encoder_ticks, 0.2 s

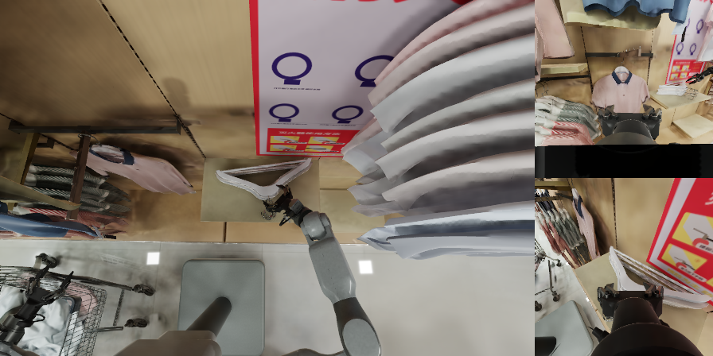R joints 52 21 -106 86 76 -13 -32, 602 -303 147, 50 53 -69, 74 -67 3, 89. L joints 92 -69 -103 -117 -22 31 76, 296 466 248, 90 -33 -28, -35 -94 1, 89. Camera 374 -290 1250, 26 0 -97, 0 -100 0
2643,2283,840,3028,2908,1901,1686,89,3100,1260,879,719,1794,2406,2913,89

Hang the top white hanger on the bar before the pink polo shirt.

2635,2299,837,3001,2899,1928,1648,89,3100,1260,879,719,1794,2406,2913,89
